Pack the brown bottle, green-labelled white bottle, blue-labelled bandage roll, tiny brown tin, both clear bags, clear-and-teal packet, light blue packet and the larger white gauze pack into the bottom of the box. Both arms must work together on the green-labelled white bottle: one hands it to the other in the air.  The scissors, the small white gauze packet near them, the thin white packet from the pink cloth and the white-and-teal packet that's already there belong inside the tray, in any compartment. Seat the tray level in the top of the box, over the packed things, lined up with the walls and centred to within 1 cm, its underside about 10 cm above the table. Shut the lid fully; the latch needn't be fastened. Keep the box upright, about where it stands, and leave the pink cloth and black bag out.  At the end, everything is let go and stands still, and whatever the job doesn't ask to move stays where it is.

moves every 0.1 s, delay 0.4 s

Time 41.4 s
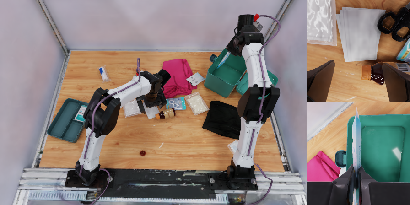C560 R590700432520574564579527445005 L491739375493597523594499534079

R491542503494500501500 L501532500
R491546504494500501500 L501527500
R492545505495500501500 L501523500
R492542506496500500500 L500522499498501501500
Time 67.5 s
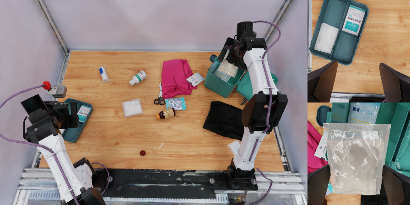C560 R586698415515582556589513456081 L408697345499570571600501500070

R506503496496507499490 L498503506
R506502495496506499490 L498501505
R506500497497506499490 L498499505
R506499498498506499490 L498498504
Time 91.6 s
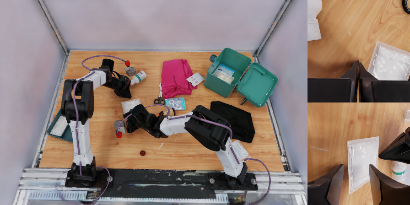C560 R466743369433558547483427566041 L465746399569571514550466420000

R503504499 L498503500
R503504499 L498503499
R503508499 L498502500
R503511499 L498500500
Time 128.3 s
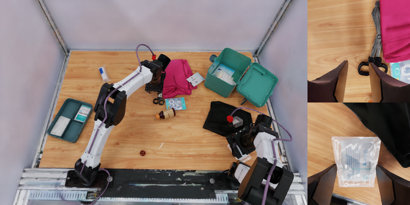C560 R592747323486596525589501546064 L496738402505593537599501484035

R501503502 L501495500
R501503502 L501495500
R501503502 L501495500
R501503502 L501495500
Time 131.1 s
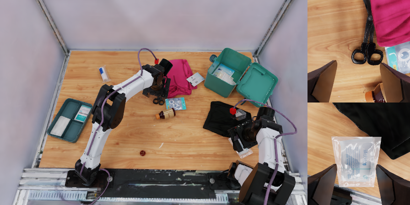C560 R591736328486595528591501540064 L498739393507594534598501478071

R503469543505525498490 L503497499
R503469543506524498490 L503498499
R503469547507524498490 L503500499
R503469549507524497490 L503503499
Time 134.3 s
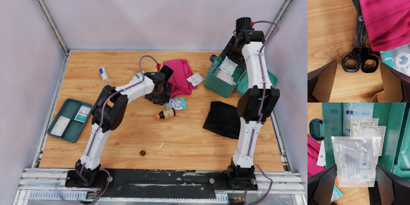C560 R588703416518587545582512444064 L500745392511592538597498477072

R503532508499504495490 L500506498
R503540510498504495490 L500506498
R503528513502504495490 L500506498
R503523517504504495490 L501506498
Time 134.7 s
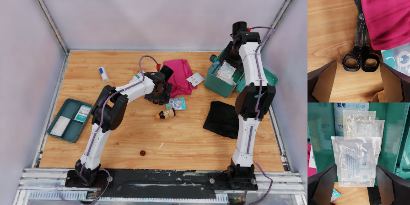C560 R588711415519591537580507441064 L500746392510592538597499477072

R503522516505504495490 L501506498
R503521516505504495490 L501506498
R503521515505503495490 L501506498
R503517516505503495490 L501506498
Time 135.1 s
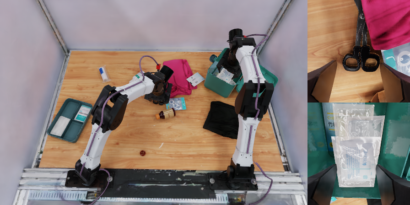C560 R588722413518594530580503440064 L500746392510592538597499477072

R503515515505503495490 L500506499
R503512515505503495490 L499506499
R503510513505503495490 L499505499
R502510513504503495490 L500505499
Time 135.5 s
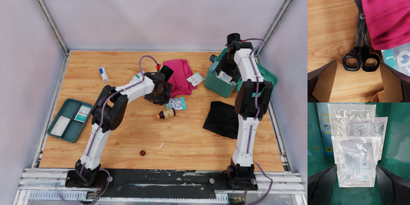C560 R588728413518594529580502440064 L500746392510592538597499477072

R502511512504503495490 L499506500
R502511513504503495490 L500505500
R502510512504503495490 L500505500
R502507511504503495490 L500505500
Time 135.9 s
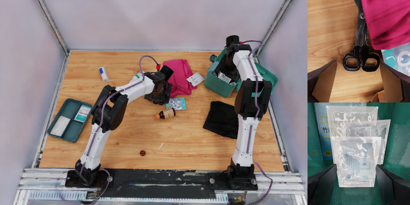C560 R588732414518594529580503440064 L500746392510592537597499477072

R502505511504503495490 L500505500
R502504511504503495490 L500505500
R502503511504503495490 L500505500
R502503511504503495514 L500505500
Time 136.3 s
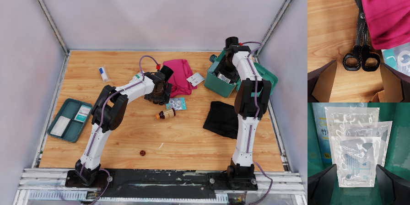C560 R588734414518594529580503440064 L500746391510592537597499477072

R502503510504503495513 L500505500
R502503510504503495512 L500505500
R502503510504503495500 L500504500
R502502510504503495500 L500502501
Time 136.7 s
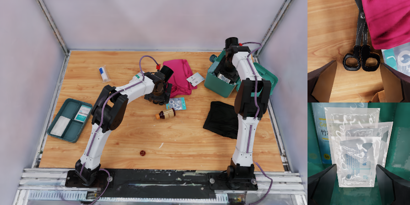C560 R588734414518594529580503440064 L500746391510592537597499477072

R502501510504503495500
R502501510504503495500
R502501510504503495500
R502501510504503495500
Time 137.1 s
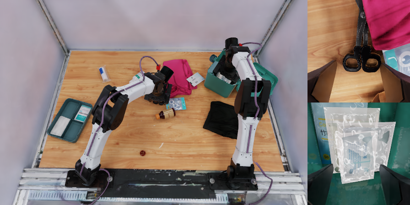C560 R588735414518594529580503440075 L500747391510592537597499477072

R502501510504503495500
R502501510504503495500
R502501509503503495500
R503502506502503496500
R504502504501502498500
R504500503
R504498503
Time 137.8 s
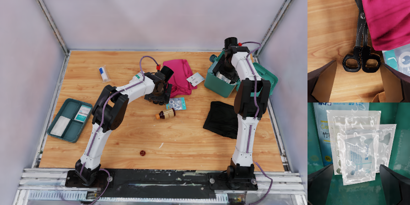C560 R588734416520593531580502440075 L500747391510592537597499477072

R504498502
R504498502
R504498502
R504498502
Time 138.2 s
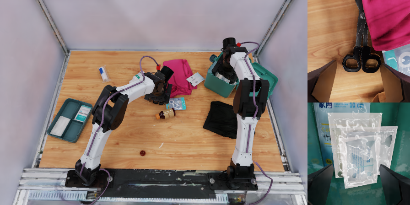C560 R588735416522592531579501439075 L500747391510592537597499477072

R504498502
R504498502
R504498502
R503498502
R502498502
R501498502
R501498502
R502498502
R501498502
R501498502
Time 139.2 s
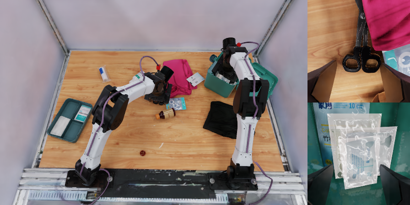C560 R588735416523592531579501439075 L500747391510592537597499477072

R500498502
R501498502
R500498502
R501498502
R500483501503500499500 L500501500500500500460
R500468501506500499500 L500501500500500500460
R500458500507500499500 L499501499499500501460
R499444497509498499500 L498501497498500501466
R497430495512497499500 L497502497498500501470
R496429494512496499500 L497501497498500501470
R493428489512493498500 L497501497498500501470
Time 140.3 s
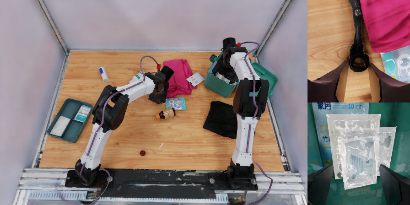C560 R588735416523592531579501439075 L500746392510592538597499477032

R490435483510490498500 L497501497
R490454482505490498500 L497501496
R486460477504487497500 L497501496
R483461474505485497500 L497501496
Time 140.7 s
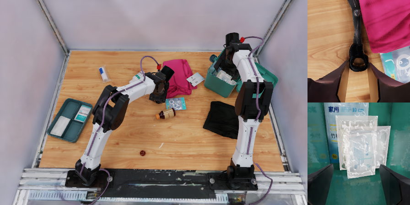C560 R588723417524589539579506439075 L501746392510592538597499477030

R478463465504480496500 L494495497
R473456465508477496500 L490489498
R470454466510474496500 L488480498
R468458466510472497500 L488471497
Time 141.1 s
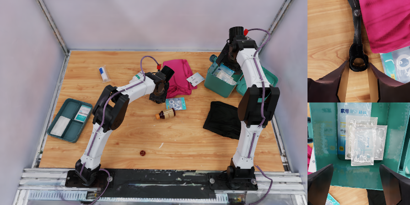C560 R586711414523586546583508444075 L501746392510592538597499477030

R475470477508477498500 L488471497
R477476479507478498500 L489462500
R478481480506479498500 L491456503
R477484477505480497500 L492451503503501498490
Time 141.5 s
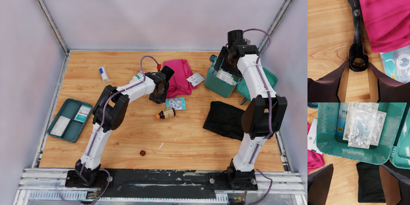C560 R580703402519584552591505459075 L500746392509592537597500477030

R480482483505483499500 L494454504504502497490
R483479487506485499500 L495459503504502497490
R486482489506486500500 L497461504504502496490
R486486487504487500500 L498461505505501495490
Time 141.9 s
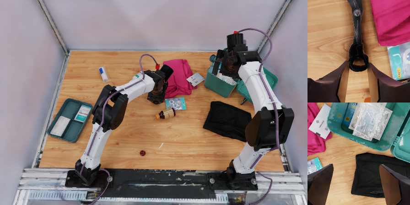C560 R574698394511582557597503477075 L497744391506594534598502478030

R485487486504487500500 L499460506505501495490
R486485488505488500500 L499461506506501495490
R487487488504489500500 L500461506506501495490
R487487489504489500500 L500461506506502495490
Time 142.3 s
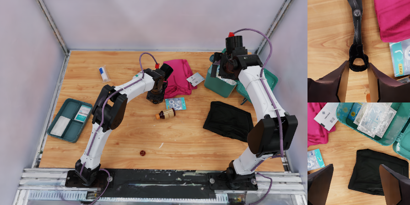C560 R572695391508580560599501485075 L496743390504595532597503478030

R487487490504489500500 L500461506506501495490
R488490490503490501500 L500461506506501495490
R490491492503492501500 L500461506506501495490
R492492493503493501500 L500461506506501495490
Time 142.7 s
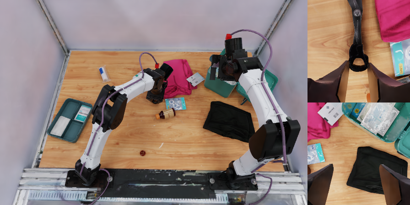C560 R569693389505579561600500491075 L496743390504595532598503478030

R493493494503494501500 L500461506506501495490
R493493495503494501500 L500463506506501495490
R493491496503494502500 L501469506505501495490
R493491496503494502500 L502481504503501497490
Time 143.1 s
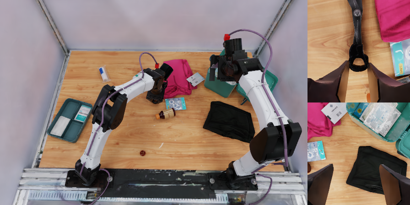C560 R568692387503578562600500495075 L496743390504595532597503478030

R493491496503494502500 L501493500
R493491496503494502500 L501499498
R493490496503495501500 L501500498
R494491496503495501500 L501500498
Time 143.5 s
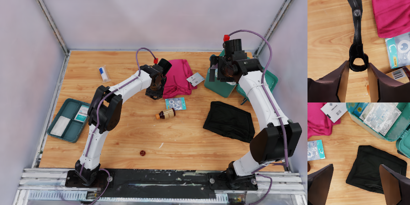C560 R568693387503579561600499495075 L496734392508593537598501478030

R494491496503495501500
R493491496503495502500
R493491496503495502500
R493491496503495502500 L502500499
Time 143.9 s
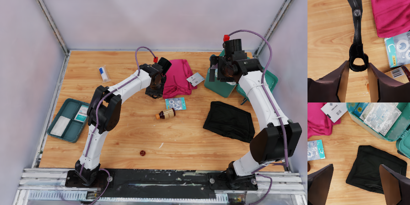C560 R568693387503579561600499496075 L496733392508593537598501478030

R493491496503495502500
R493491496503495502500
R494491497503495501500
R496494498502496501500
R497498500501497500500
R498501501
R499502501
R499502501
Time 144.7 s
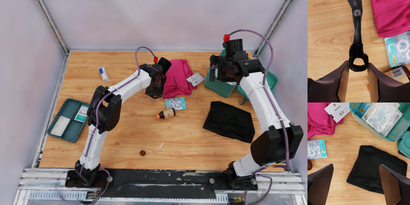C560 R567691386501577563600501498075 L496733392508593537597501478030

R499502501
R499502501
R499502501
R499502501
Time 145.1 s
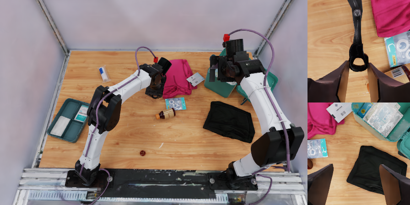C560 R567690386500577564600501500075 L496734392508593537597500477030

R488508493499496500495 L493492498
R478514485499493500495 L487485495
R468519478498490499500 L480478493
R475511482500492499500 L480480493
R476507485501493500494 L469490488498500501490
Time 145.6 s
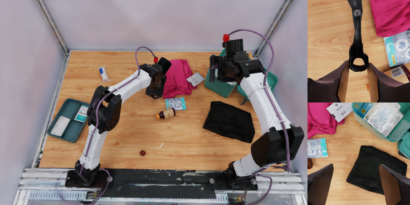C560 R566690386499577564600500500075 L496734392509593537597500477030

R476508485501493500494 L461503483496501502490
R472514480500492499495 L452513477495502503490
R477511484500494499500 L463511485497501502490
R478511484500495499494 L466506489
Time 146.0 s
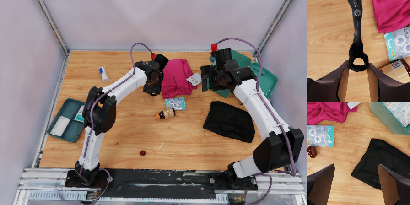C560 R556697379492579560599500512070 L493725392511591540597498477030

R479511485500496499494 L468503491501502500490
R474515480500494499495 L461507486
R479511484500496499500 L467506490
R480511485500497499494 L467506491
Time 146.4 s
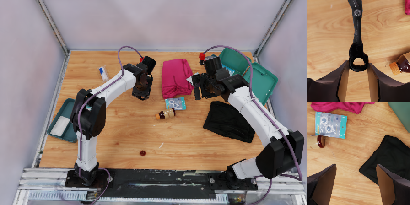C560 R547701372486581557597500524064 L479727386508593535597500477030

R479511486500498499494 L466508489500503500490
R474515482500496499495 L460510484499503500490
R479512485 L467509487
R480512486500498499494 L467507489
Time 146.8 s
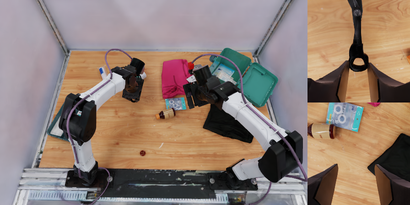C560 R538706365481582554594499535059 L468726383508593536597501477030

R479513486500498499494 L468509488499503500490
R473517482500496499495 L461512483498503500490
R478515486 L467511486498503501490
R479517487499498499500 L468510486498503501490
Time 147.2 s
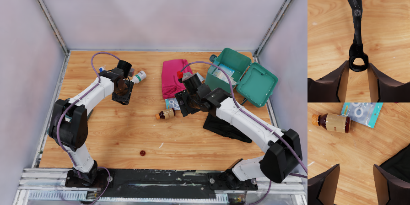C560 R531710359477583551590499543054 L458726380508593535597501477030

R478519488498498498500 L468510485498504500490
R473524483498496497500 L461512481497504500490
R478522485498498497500 L467511484497503500490
R478522486498498497500 L468511484497504500490
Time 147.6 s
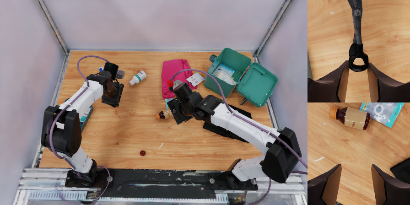C560 R522713353472583548586499552049 L446726376507593535597501477030

R477520486499498497500 L470512482497505500490
R472523483499496497500 L463514477495504499490
R478520486498497497500 L469513480496503500490
R478519487498498498500 L470512481496504499490
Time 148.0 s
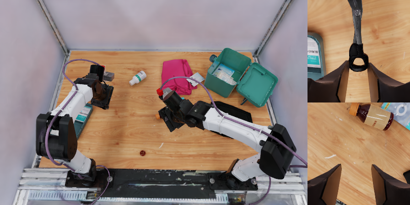C560 R514718346468584544580500560049 L435726374507593535597502476030

R477519487499498498500 L471513478495505499490
R470521482498496498500 L465514475494505498490
R474518485499496498500 L471514477494504499490
R473516487499497499500 L474514476494505498490
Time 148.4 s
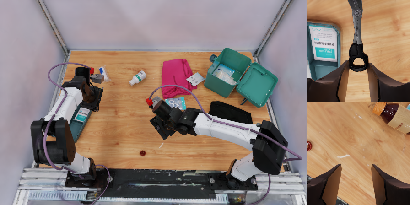C560 R505724339466586539574499567049 L422726370506593536597503476030

R469513488499497500500 L475514476494506498490
R462513484499495501500 L469514474494506497490
R466510488499496501500 L474514476494504497490
R466509487499496502500 L476514477494505497490
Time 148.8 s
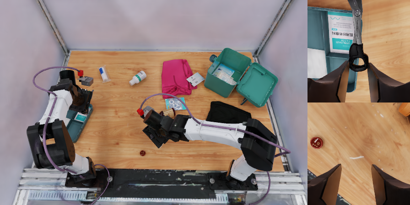C560 R499730333465588534568499573049 L411726367505593535597504476030

R465509487499496502500 L478514479494506496490
R459511482498494502500 L472514478494505496490
R465510484498495501500 L477514481495504496490
R478506492 L476513484495505495490
